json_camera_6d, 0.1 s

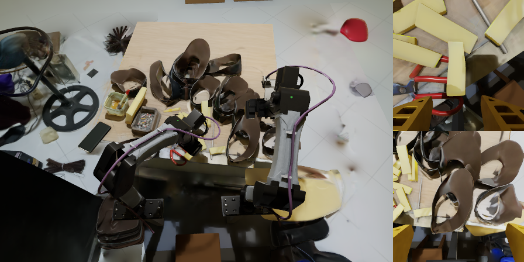R 242 -72 785, -1 1 100, 100 -2 1, 93. L -23 66 949, 16 32 93, 74 58 -33, 46. Camera 963, -2 -47 -88
{"right": {"position": [0.242, -0.072, 0.785], "rotation": [-0.017, -1.000, 0.012, 1.000, -0.017, 0.007], "gripper": 0.093}, "left": {"position": [-0.023, 0.066, 0.949], "rotation": [0.648, -0.747, 0.144, 0.744, 0.582, -0.327], "gripper": 0.046}}

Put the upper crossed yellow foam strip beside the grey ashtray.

{"right": {"position": [0.242, -0.072, 0.785], "rotation": [-0.018, -1.000, 0.012, 1.000, -0.018, 0.008], "gripper": 0.093}, "left": {"position": [-0.020, 0.069, 0.961], "rotation": [0.648, -0.748, 0.145, 0.744, 0.581, -0.330], "gripper": 0.046}}
